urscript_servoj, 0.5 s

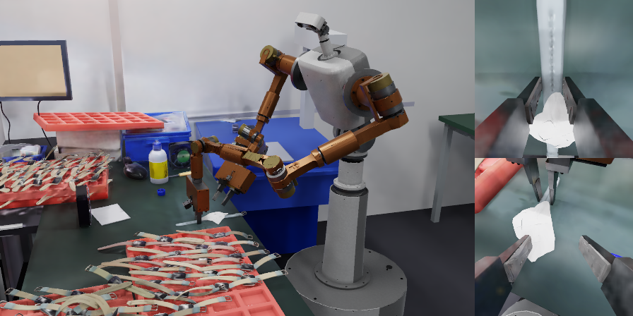R joints 147 -99 -122 -92 -9 84 34, 435 13 51, 65 21 -73, 31 -95 1, 50. L joints 2 90 -23 -56 -59 87 -66, 538 67 12, 1 0 -100, 0 -100 0, 20. Camera 968 1679 860, -32 -88 -34, -94 34 0
servoj([2.5740, -1.7248, -2.1352, -1.6099, -0.1521, 1.4741, 0.5991]) # right
rq_move(103) # right
servoj([0.0273, 1.5699, -0.4057, -0.9796, -1.0300, 1.5215, -1.1557]) # left
rq_move(193) # left

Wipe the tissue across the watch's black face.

servoj([2.5572, -1.7123, -2.1351, -1.6456, -0.1497, 1.4861, 0.5937]) # right
rq_move(101) # right
rq_move(201) # left
